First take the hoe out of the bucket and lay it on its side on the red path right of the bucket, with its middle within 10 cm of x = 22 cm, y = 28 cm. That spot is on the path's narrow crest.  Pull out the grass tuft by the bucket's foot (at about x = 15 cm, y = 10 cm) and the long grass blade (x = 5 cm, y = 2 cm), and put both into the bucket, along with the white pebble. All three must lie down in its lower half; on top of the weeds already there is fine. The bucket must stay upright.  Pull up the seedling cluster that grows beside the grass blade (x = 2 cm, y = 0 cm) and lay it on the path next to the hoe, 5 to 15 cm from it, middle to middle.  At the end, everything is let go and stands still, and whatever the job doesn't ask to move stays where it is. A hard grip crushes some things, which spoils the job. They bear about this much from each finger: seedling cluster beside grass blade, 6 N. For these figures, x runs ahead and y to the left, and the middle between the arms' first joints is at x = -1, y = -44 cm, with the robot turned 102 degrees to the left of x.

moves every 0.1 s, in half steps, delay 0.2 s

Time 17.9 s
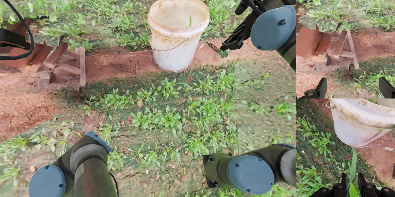C567 R579606354476596517548497588023 L407585325499588547600499503088

R445414559487478473490
R415458587489478475490
R404482599488478476490
R396506607489480477490
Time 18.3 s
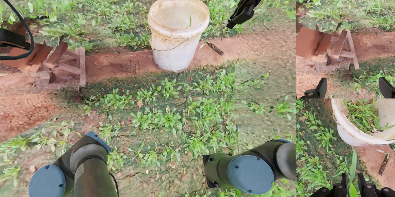C567 R573589361489599509537496593023 L407585325499588547600499503088

R395508609491480479490
R403510598491482481490
R413508587493484483490
R435506566493488485490
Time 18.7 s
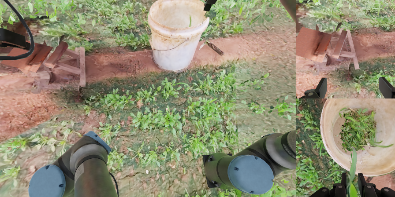C567 R552589383503600501523498597023 L407585325499588547600499503088

R450506553495492489490
R474504526496496495490
R489502509
hold
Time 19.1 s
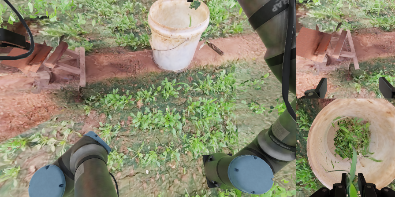C567 R542590393511599498517500599023 L407585325499588547600499503088

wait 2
R503536500
R508572499
R514622498
R520642497
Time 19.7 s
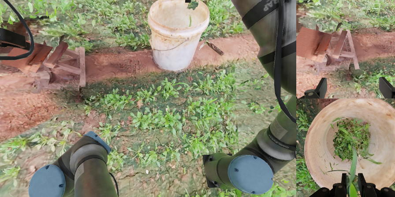C567 R542596393511599498517501599023 L407585325499588547600499503088

R521660495
R521658495
R520656497
R520656497
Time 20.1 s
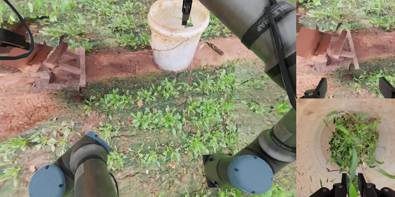C567 R545624392511599498517500599023 L407585325499588547600499503088

R518642498
R517626497
R513590499
R510570497
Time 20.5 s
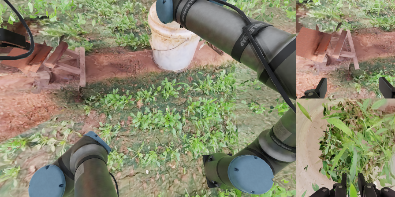C567 R548649392511599498517500599023 L407585325499588547600499503088

R506534499
R504518498
R503502500500500500517
R503502500500500500517
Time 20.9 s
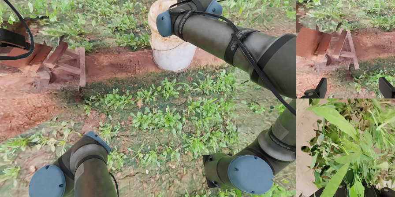C567 R549657392511599498517500599023 L407585325499588547600499503088

R503502500500500500517
R503502500500500500513
hold
hold
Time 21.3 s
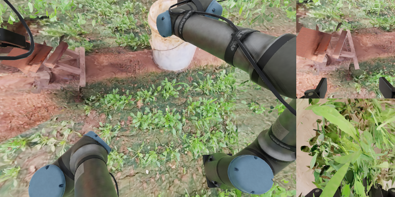C567 R549658392511599498517500599039 L407585325499588547600499503088

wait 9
R496464502
R493428503
R486378505
R483358503
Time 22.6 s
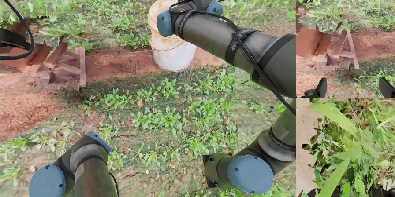C567 R549653392511599498517500599040 L407585325499588547600499503088

R480342503
R479342502
R476342495
R475344487
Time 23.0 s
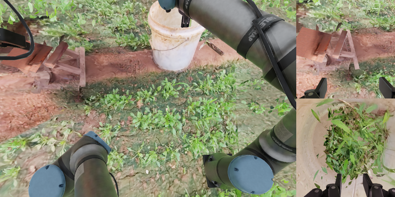C567 R547626392511599498517500599040 L407585325499588547600499503088

R470366449500486500500
R467388419500472500500
R462432379501454498500
R462462362501448498500
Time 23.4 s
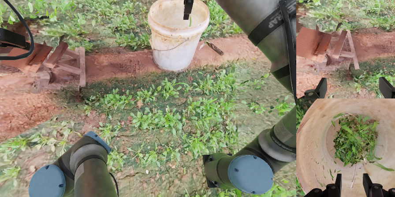C567 R542601385511599499509500600040 L407585325499588547600499503088

R459494348501444498500
R461502349501446498500
R469536365500446497500
R476560379500446497500
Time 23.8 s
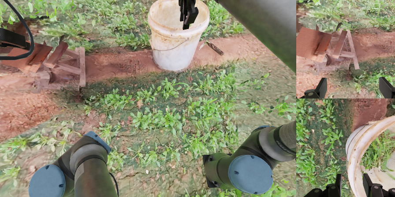C567 R535597359512599503476500597040 L407585325499588547600499503088

R490606421500458497500
R499630450501470498500
R511652488500482500500
R514652501500482500500
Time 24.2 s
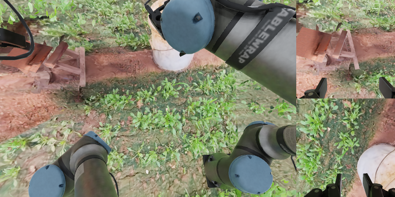C567 R533614343512599507451500587040 L407585325499588547600499503088

R516654512500486500500
R517656510500488500500
R518656513
R518656513
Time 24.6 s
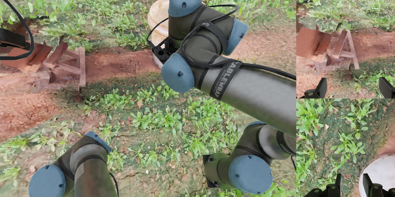C567 R536641343511599508443500582040 L407585325499588547600499503088

R516646512
R516634509
R514610508
R513596507
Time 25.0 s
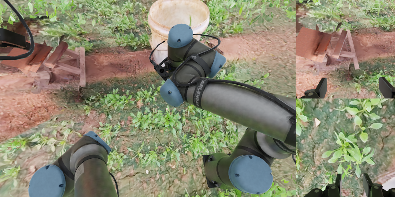C567 R538665345511599508442500581040 L407585325499588547600499503088

R508572506
R508560503
R503532502
R503514500
